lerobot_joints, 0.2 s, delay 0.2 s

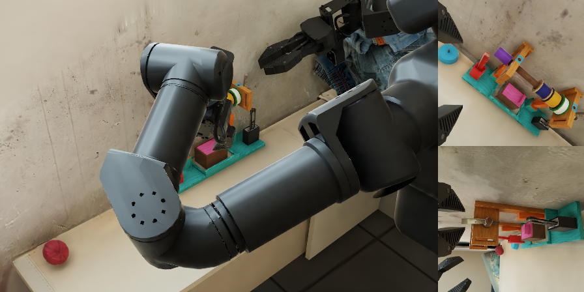R joints -81 -66 94 -101 116 -2 -31, 506 -81 236, 27 90 -34, -96 25 -10, 22. L joints -48 70 -28 -137 96 82 26, 420 210 207, 56 -19 -81, -69 -64 -33, 85. Camera -318 775 904, 60 -51 -61, -65 -76 0
{"right_j1.pos": -81.1, "right_j2.pos": -65.8, "right_j3.pos": 94.2, "right_j4.pos": -101.2, "right_j5.pos": 116.1, "right_j6.pos": -1.6, "right_j7.pos": -31.2, "right_grip.pos": 21, "left_j1.pos": -47.7, "left_j2.pos": 70.1, "left_j3.pos": -28.3, "left_j4.pos": -136.9, "left_j5.pos": 96.0, "left_j6.pos": 82.0, "left_j7.pos": 26.3, "left_grip.pos": 79}

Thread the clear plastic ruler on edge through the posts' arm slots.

{"right_j1.pos": -81.1, "right_j2.pos": -65.8, "right_j3.pos": 94.2, "right_j4.pos": -101.2, "right_j5.pos": 116.1, "right_j6.pos": -1.6, "right_j7.pos": -31.2, "right_grip.pos": 21, "left_j1.pos": -48.2, "left_j2.pos": 81.2, "left_j3.pos": -30.2, "left_j4.pos": -136.0, "left_j5.pos": 102.2, "left_j6.pos": 76.2, "left_j7.pos": 25.3, "left_grip.pos": 73}
